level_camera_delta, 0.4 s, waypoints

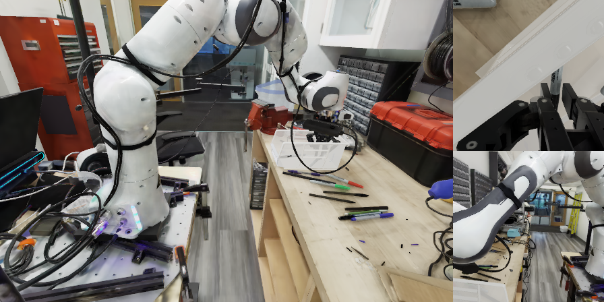R 410 435 835, 4 100 6, -76 -1 65, 20. Camera 469, 1 45 89, 100 -2 0

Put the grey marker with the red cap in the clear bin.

R503390478498555502499
